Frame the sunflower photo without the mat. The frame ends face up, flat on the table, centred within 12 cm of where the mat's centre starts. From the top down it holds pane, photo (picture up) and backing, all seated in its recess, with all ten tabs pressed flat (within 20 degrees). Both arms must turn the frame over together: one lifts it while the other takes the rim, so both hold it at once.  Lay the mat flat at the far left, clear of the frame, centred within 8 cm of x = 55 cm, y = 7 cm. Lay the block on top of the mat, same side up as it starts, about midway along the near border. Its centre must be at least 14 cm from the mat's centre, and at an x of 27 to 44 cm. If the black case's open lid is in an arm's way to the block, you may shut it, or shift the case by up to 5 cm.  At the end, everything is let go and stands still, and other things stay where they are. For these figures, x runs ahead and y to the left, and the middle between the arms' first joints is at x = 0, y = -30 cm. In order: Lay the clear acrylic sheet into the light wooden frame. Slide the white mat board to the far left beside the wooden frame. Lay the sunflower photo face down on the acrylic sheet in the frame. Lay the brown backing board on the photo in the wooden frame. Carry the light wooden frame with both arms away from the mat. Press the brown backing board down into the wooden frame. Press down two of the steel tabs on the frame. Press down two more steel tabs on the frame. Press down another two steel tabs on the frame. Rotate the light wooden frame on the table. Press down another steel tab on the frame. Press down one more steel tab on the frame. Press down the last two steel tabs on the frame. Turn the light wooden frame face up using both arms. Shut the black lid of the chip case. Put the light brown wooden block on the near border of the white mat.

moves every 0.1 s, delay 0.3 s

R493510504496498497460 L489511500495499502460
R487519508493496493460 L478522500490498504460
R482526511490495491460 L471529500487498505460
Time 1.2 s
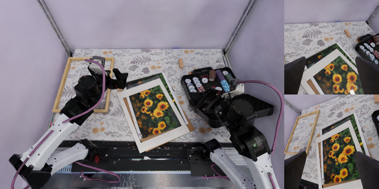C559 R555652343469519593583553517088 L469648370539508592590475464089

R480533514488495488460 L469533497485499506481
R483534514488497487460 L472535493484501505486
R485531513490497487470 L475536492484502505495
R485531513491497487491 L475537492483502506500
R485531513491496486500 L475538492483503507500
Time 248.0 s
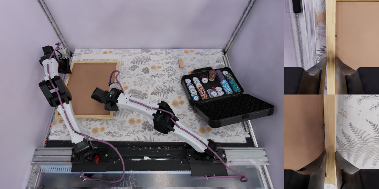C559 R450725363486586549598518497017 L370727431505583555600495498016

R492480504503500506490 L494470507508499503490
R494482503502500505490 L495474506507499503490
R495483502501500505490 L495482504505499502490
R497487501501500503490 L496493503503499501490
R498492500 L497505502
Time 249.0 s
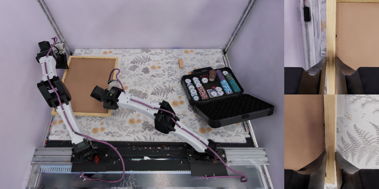C559 R448720364483584552598522497017 L369716433502579561600499497016

L498512501
R500502499 L498511500
R500503499 L499510500
R500503499 L499510500
R500503499 L499509500
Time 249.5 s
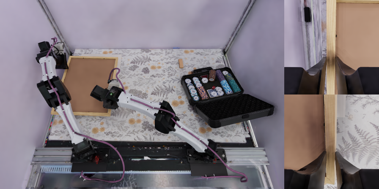C559 R448719365482583552597523497017 L369716434502579562600499498016

R500503499 L499508500
R500503498 L499505500
R500503498
R500503498
R500503498 L500496500
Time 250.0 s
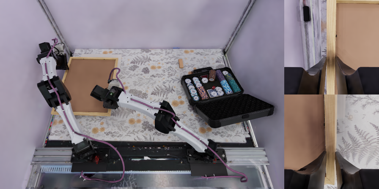C559 R448719365482583552597523497017 L369719434503579561600498498016

R500503499 L500496500
R506502496 L506503498
R511501494 L511510495
R525499488 L525509488
R535490484 L536492486
R529483488 L531471492505501503490
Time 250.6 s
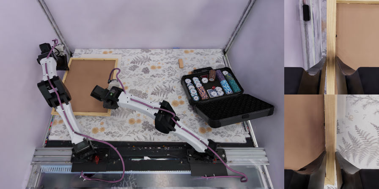C559 R449722364482584551597523497017 L369724433503580559600497499016

R532482488 L536471492505501504490
R532489489502500502490 L534473493506501504490
R538497486 L539476487505500504490
R543496484 L541476485505499504490
R544496484 L544477486505500504490
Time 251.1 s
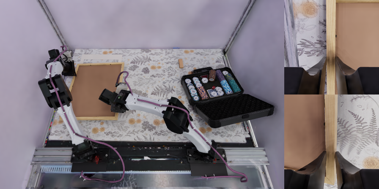C559 R461721358482584550597523497017 L381729426506582558600494498016

R544498484 L543477486505499504490
R543499485 L542477486505499504490
R543500485 L541478486506499504490
R543501485 L540478486506499504490
R543501485 L540478486506499505490
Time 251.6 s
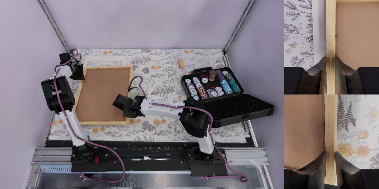C559 R478720350481584551597524497017 L398728418506582557600494498016

R543502485501498499490 L540479486505499505490
R543503485 L539480485505498505490
R543503485 L539482484505498504490
R543504484 L538483483505498504490
R543505484 L537485482505498504490
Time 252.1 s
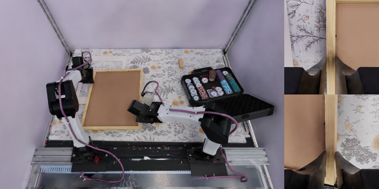C559 R495719343481584551597525496017 L415727411505582557600495498016

R543506484500497498490 L537486481504497505490
R544506484500497498490 L537487481504497505490
R544507483500497497490 L536488480503497505490
R544507482500497496490 L536490479503497504490
R544508482499497496490 L535491477502496504490
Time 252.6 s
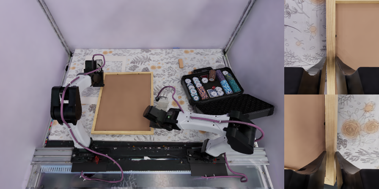C559 R512718336479583552596526496018 L433726404505581559600495497016

R545509481499497495490 L534492476501496504490
R545513481499496494490 L534496475501496504490
R545517481499496494490 L533501474501496505490
R535518485498496493490 L522502478501495505490
R528522489498496493490 L514507481500495505490
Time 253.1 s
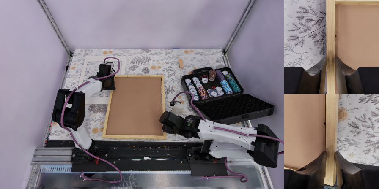C559 R528718329477581553596529496018 L450725398505580560600496496015

R521525492498496493490 L508511484500496505490
R515530494498496493490 L502516486500496505490
R511531495497497493490 L498519488499496504490
R507528497497497493490 L496518491499497504490
R505524497497498493490 L495519491498497504490
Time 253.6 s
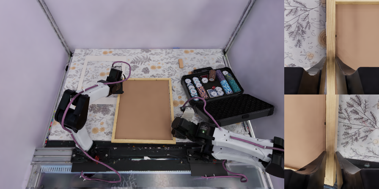C559 R538722325476580554595530498018 L459728393504579562600497497016

R505523497496498494490 L496521490496497504490
R505523496496498494490 L495523488495497505490
R505520495496498494490 L493522487494497505490
R505517494496497494490 L492521484494497505490
R504514494495497494490 L491520483493497506490
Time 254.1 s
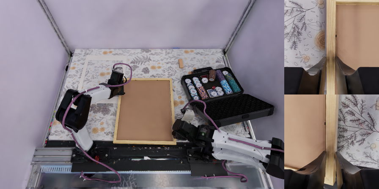C559 R539727326476580556595530498018 L460729395505576565600496497016

R504513494495497494490 L490520482492497506490
R504513493495497494519 L490520481492497506521
R504513494495497494519 L490520481492497506521
R504512494495497495518 L490519482492497506519
R505508498498499495500 L492519479490500505500
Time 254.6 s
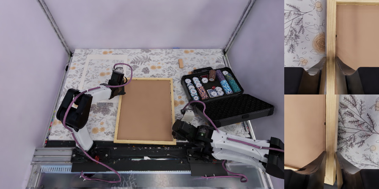C559 R539728326477580556596529498018 L461730396506574567600495497016

R505504502501501497500 L496515481491502504500
R504502503502501498500 L496515481491502504500
R504501504502502499500 L496515481491502504500
R504493504502502499500 L496507481491502504500
R502485504 L496500481491502504500
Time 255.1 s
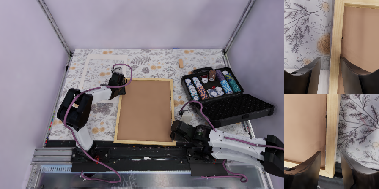C559 R539731323477584550597526501036 L459731396501574568600497502035

R502477503 L497491487491502503500
R501470504 L497482492491502503500
R500470504503501500464 L498480510495503502465
R502476503502501499464 L499480528500504501465
R505485502501501498476 L501480537504503500477
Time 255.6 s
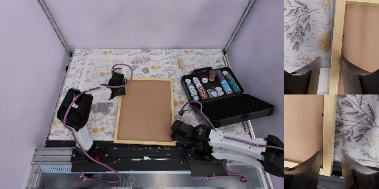C559 R539729323478584549597525501036 L458731394499577564600499503035

R505489502 L502480549507503499485
R502490503 L500481556509502498485
R501490503 L499481562510502497485
R500490504 L498484562512502497490
R499490504 L499486557512501496490
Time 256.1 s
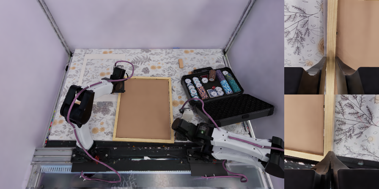C559 R540725323479584549597524501000 L459731400499580560600503498016

R499491504 L500489550512501496490
R500494502 L501490544511501496490
R501498501 L501494538509501496490
L500498533508501496490
L500500530507500496490
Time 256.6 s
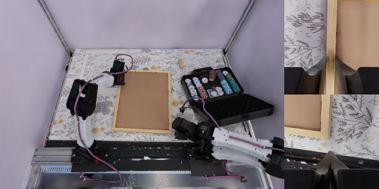C559 R539723324478584550597525501000 L458730414500577564600503496016

L499502527507500496490
L498505526506499496490
L498507525506499496490
L497510524505499496490
L497510521504499497490
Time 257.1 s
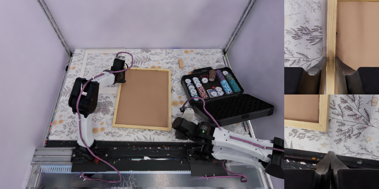C559 R540723324479584551597524500000 L459731418501575566600503495016

L496510518503499497490
L496510515502499497490
L495510513501499497490
L495510513501498497490
L495510513501498497490
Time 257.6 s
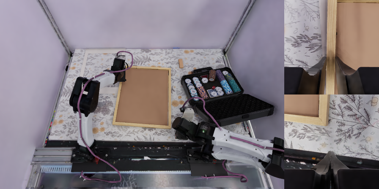C559 R540723324479584551597524500000 L459731421502573568600503494016

L495510513501499497490
L495510512501498497490
L495510512501498497490
L496508508501498497490
L496506503501498497490
L496505499501498497490
L496503494501498497490
L492503492500498497490
L487504489
L483503487498498498490
L479504485497498499490
L477504484496499499490
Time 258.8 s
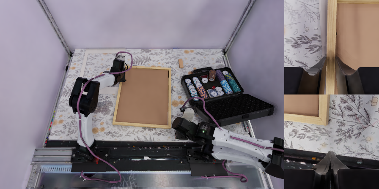C559 R540723324479584551597524500000 L459730421503570571600502494016

L476504484495499499490
L472503485495500500490
L468503486495500500490
R496492502 L465503487495500500490
R492484504 L465503488495501501490
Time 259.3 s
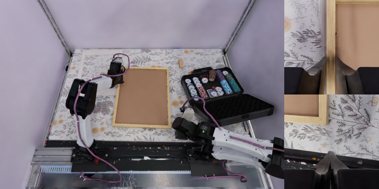C559 R540722324479583551597524500000 L455730418503569572600500496016

R480483511500501497538 L467503488495502501490
R472489516499503492538 L470503488496503501490
R475499515498503489532 L475503488496503501490
R471502517499504489500 L476502489496503501490
R468500518501503492500 L478502489496503502490
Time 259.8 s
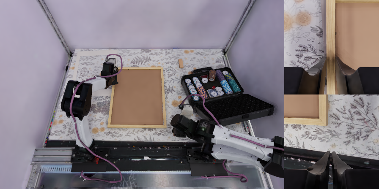C559 R533717328482584551598522498037 L445731416502569572600498499016

R463496521502503493500 L477502489496503502490
R473498516502502494500 L480502490496503502490
R479502513501502493500 L479502490496503502490
R484504510501502493500 L480502490496503502490
R484505509501503492500 L479502489496503502490
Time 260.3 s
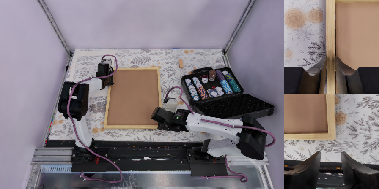C559 R520717335492586550599512495038 L440731415502569572600498499016

R488507507500502491500 L480502489496503502490
R495505502500502492500 L483502490496503502490
R500506501500501493500 L486502490496503502490
R502507499500500494500 L489502491496503502490
R503509499500500495500 L490502491496503502490
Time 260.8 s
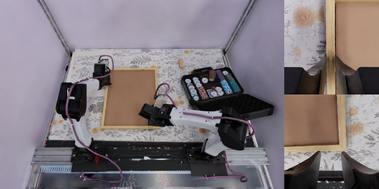C559 R511718340497586551599508492038 L436731415502570572600498499016

R501510499500500495500 L490502491496503502490
R499509500500499496500 L490502491496503502490
R497509501500499497500 L491502491496503501490
R498507500 L495502492497502501490
R499504500 L499502494497502501490
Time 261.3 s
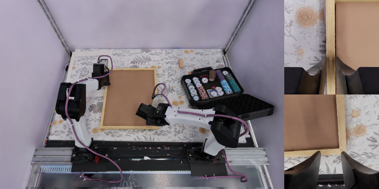C559 R510721341501586551599505491038 L435731415503570572600498498016

R501502499 L502501495
R502502498 L503501496
R503502498 L503501497
R503502498 L502501497
R503502498 L502501497
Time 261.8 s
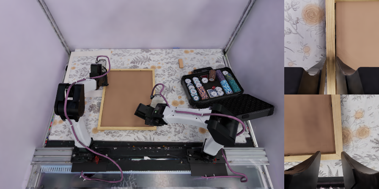C559 R509722341500586551599505491038 L432731414502571571600499498016

R503502498 L502501498
R503501498 L502501498
R503501499 L502501499
R503501499 L502501499
R502501499 L501501500
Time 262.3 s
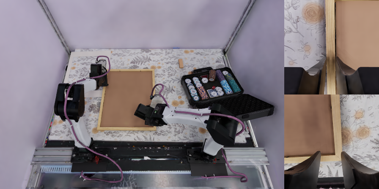C559 R509722341501586551600504491038 L432731413502571570600500497016

L501501500
hold
hold
hold
R504505509500497500500
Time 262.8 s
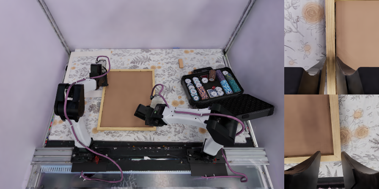C559 R510722341502586551600503491038 L432731413502571570600500497016

R507510516500495500500
R508513521500494500500
R509514518499495501500
R504515510499496502500
R499517503498496502500
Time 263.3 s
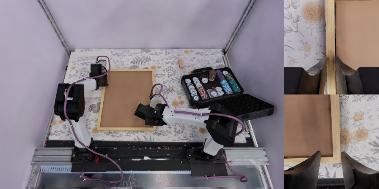C559 R511724344501585552600502495038 L432731413502572570600500497016

R497518499498498503500
R497517499497499503500
R498517498497499503500
R499513498497500503500
R499514498497500503500
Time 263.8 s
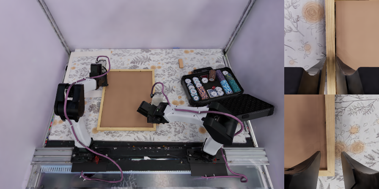C559 R512728347501585553600500498038 L432731413502572570600500497016

R499514497497500503500
R499513497497500503500
R500511497497500503500
R500508498497500503500
R500507497497500503500
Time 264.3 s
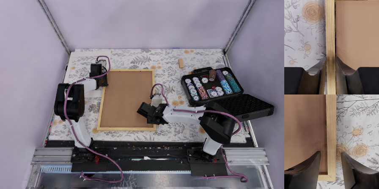C559 R512730347500585553600501499038 L432731413502572570600500497016

R500507497497500502462
R501507497497500502462
R501506497497500502475
R500505497497501503486
R500505497497500503486
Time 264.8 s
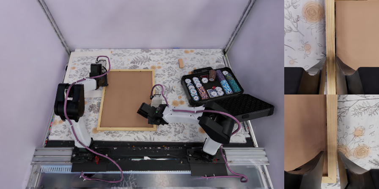C559 R512731347500585553600501499015 L432731413502572570600501497016

R500505497497500503486
R500506497497500503490
R500505497497500502490
R500505497497501502490
R500505497497501502490
R500506497497500502490
R500505497497500502490
R500506497497501502490
R500506497497501502490
R500498497497500502490 L500494501
R500491497497500502490 L499488501
R500484497497500502490 L500481502
R500478498497501502490 L500475502
R500474498498501502490 L500471503
R499470500499501503490 L500467505504500499490
R499471501500501503490 L500466506506501499490
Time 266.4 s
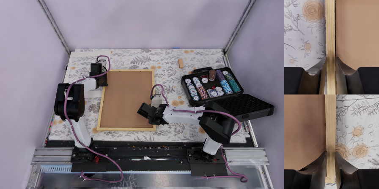C559 R512731346500586552600500499015 L432731412501575567600501497016

R499473502501501504490 L500465508507501499490
R498476503501501504490 L500465509509501499490
R498478505502501504490 L500466511509501499490
R497479506503501504490 L500466512510501499490
R497480506503502504490 L500466513510501499490
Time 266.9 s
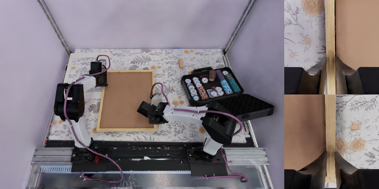C559 R513728345500587549600500500015 L432730410501578563600500498016

R497480506503502504490 L500466513511501499490
R497480506503502504490 L500466513511501499490
R497482506503502504490 L500467514511501499490
R497485508504502504490 L500469516511501500490
R496490509504502503490 L500472518512501500490
